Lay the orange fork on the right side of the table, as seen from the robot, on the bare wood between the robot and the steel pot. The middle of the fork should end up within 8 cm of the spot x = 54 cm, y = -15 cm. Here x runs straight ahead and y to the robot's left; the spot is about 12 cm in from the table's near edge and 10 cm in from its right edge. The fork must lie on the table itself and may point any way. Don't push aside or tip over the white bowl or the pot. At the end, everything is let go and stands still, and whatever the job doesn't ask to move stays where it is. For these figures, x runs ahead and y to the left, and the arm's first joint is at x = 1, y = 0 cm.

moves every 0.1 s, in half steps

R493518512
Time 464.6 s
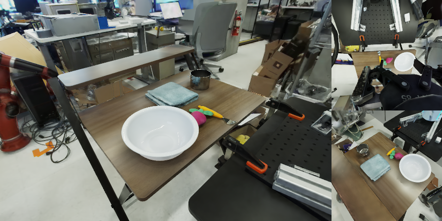C535 R562499331486599497426487433086e653417248

R488536527501498498500
R481558544502496496500
R477574556501494494500
R475584564502494492500
R475588568500494491495
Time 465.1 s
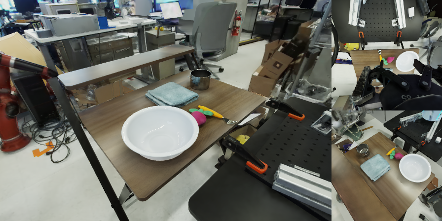C535 R558508337487599497427488433086e646411255

R476586571503494490495
R476584574503494490495
R482560563502494492500
R482558563502494492500
R479560568501494494500
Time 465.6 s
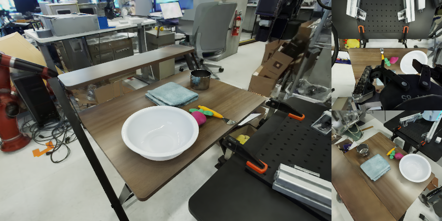C535 R554522346491600497428492431080e632404270

R478566575504492493500
R483556561503494495500
R482560563502494492500
R480564567504494493500
R476570574504492493500
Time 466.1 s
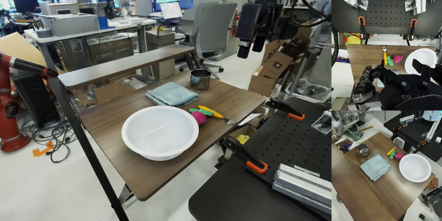C535 R550533354494600498429494429080e620402283

R481558560503494495500
R481564560503494495494
R482570563503494495494
R480576567504494493495
R485562558503494495500
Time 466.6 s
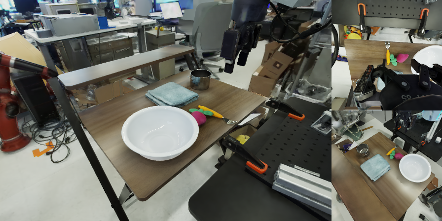C535 R547545362497600499431497428074e608404296

R486570552503494495500
R487572545502494496500
R490572540504496497500
R492568536
R496550532
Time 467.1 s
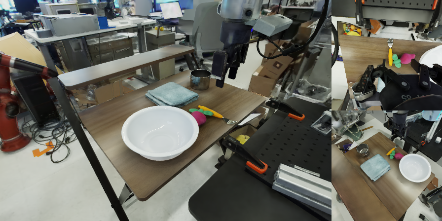C535 R544558367499600499432498427074e599409307

R497540528
R498530524
R500526521
R501522519
R502520517
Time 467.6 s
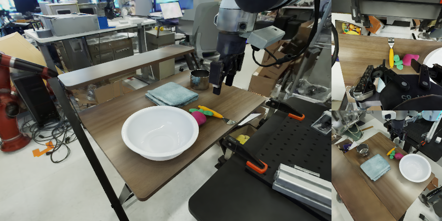C535 R544563368499600499431498427074e595412311

R502520517
R502520517503496499500
R504520518
R502514517
R502508517
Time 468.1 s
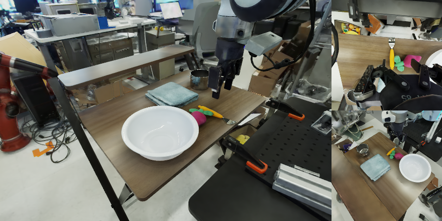C535 R544567368500600498432498427074e593414314

R503502515
R503498515
R503498515
R504498514
R504500509
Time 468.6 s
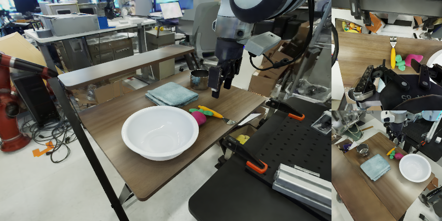C535 R544567370500600499432499426074e592414314

R503500504
hold
hold
hold
R502512496500500500490
R503524495500498500490
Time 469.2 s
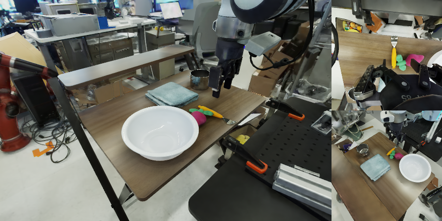C535 R544568371500600500433500426068e592415315

R506546492500498500478
R510564490500498500487
R512576490500500500481
R512576490498500499491
R510560494498500499493
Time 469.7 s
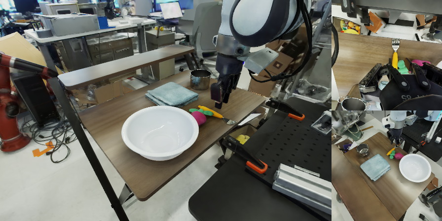C535 R546579369500600500434500425043e587420320

R505550498
R499538502
R496532503
R496528503
R496520503
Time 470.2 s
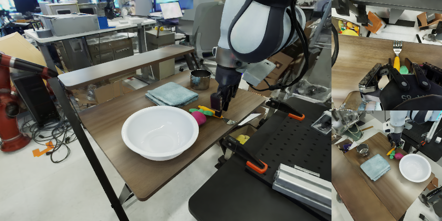C535 R546586369500600500434500425043e584425325

R497518501
R497516501
R497518501
R497520501
R497516501
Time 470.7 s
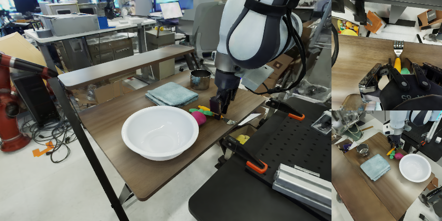C535 R546589369500600500434500425043e582427326

R497510501
R497504501
R498500499
hold
hold
hold
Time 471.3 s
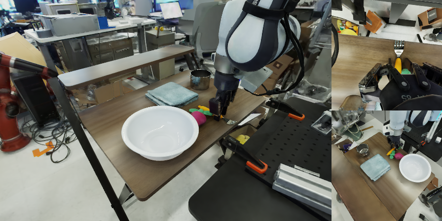C535 R546590369500600500434500425043e582428327

R501498498500500500460
R499498497500500500460
R499498497500500500460
R499498497500500500468
R501498498500500500478
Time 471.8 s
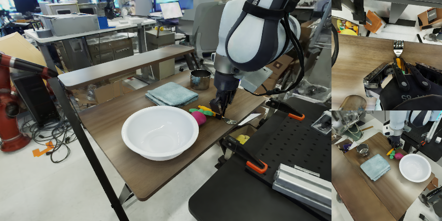C535 R546590369500600500434500425016e582428327

R501498498500500500484
R501498498500500500484
R501498498500500500484
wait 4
R504478502
R506456506
R517422516
R526394523
R543406543
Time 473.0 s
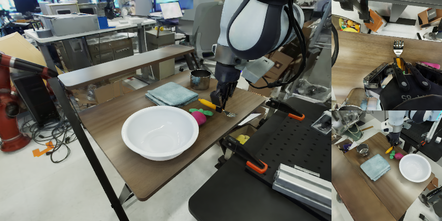C535 R546582373499600501434500425016e586424325

R555430559
R564460566
R566488572
R561504576
R554510581
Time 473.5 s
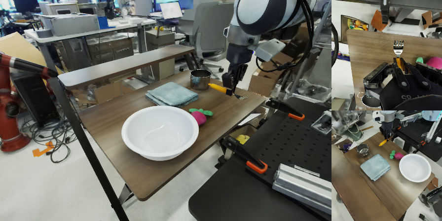C535 R557575384499600502434500425016e594419324

R533512561
R531520564
R532528567
R535532573
R528528558
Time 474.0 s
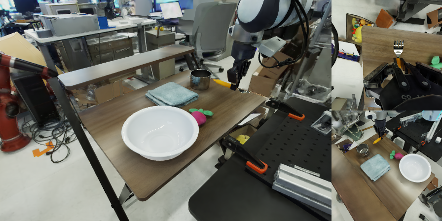C535 R564576396499600502434501425016e597422330

R519540544
R511548531
R506552523
R504550522
R503544524
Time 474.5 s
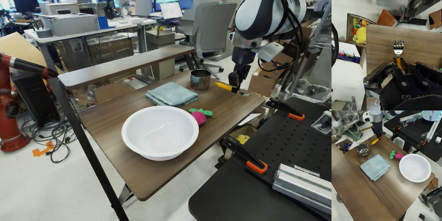C535 R568582401500600500434500425016e596428336

R500538521
R499534520
R496532516
R495532513
R496532512
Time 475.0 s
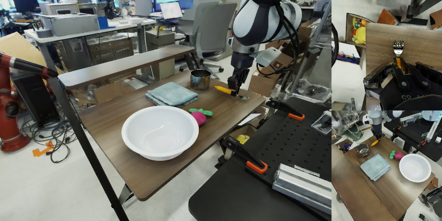C535 R569587402500600499434500425016e595431339

R496528512
R496522512
R495516513
R495512513
R496510512
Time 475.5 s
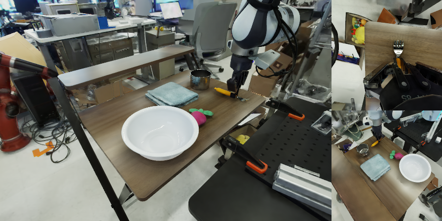C535 R568589402500600500434500425016e595432340

R497510510
R499508506
R501506503
hold
hold
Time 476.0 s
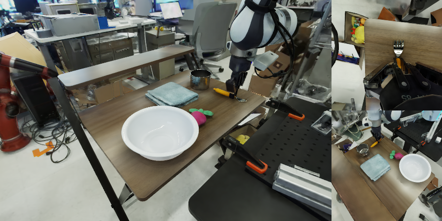C535 R568590403500600499434499425016e594434341

hold
R501496498500500500527
R501494498500500500527
R503476499500500500540
R503458499500500500540
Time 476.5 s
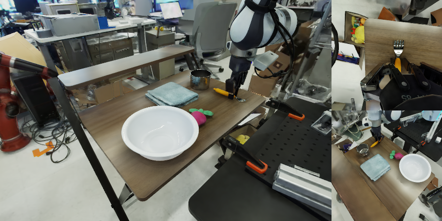C535 R568590404500600500434500425037e595433340

R501420498500500500540
R503384495500500500540
R507366488498500499535
R510360478496500498526
R513386471495500497516
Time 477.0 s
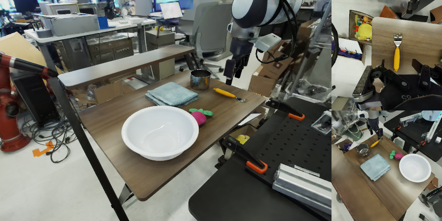C535 R566576407498600502434500425079e597426334

R515414467495500497507
R515448467
R514474469
R512488473
R511492476
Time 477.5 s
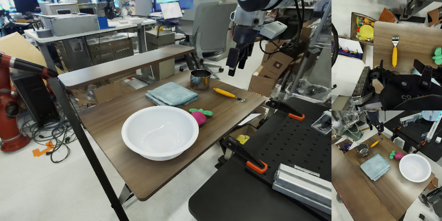C535 R567566406498600502434500425086e600420328

R510490478
R509490480
R509488484
R507488488
R504490493
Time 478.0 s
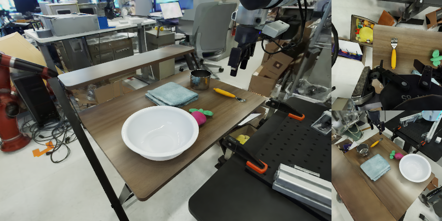C535 R568565404499600500434499425086e601419327

R500494496
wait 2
R501504503
R500504504
R500504504
R500504504
R500504504
R500504504
R500504504
R498504504
R498504504
R498504504
R498504504
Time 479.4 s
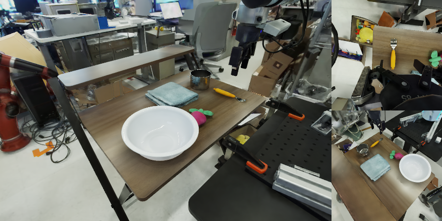C535 R568565403500600499434499425086e601418326

R498502504
R497502505
R497500505
hold
hold
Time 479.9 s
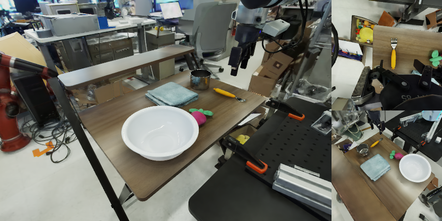C535 R568565403500600500434500425086e601419327

hold
hold
hold
hold
hold
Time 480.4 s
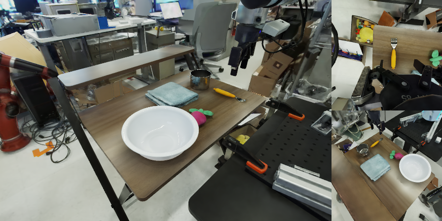C535 R568565403500600500434500425086e601419327

done
